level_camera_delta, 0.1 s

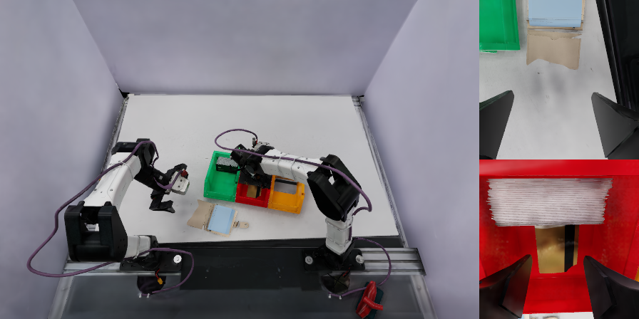R 66 914 446, 11 92 38, 98 -3 -20, 58. L -201 821 346, 65 74 -15, -22 0 -97, 90. Camera 957, 0 86 52, 100 -1 0

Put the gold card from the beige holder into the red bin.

R499484493500500501502 L500500500500500500499
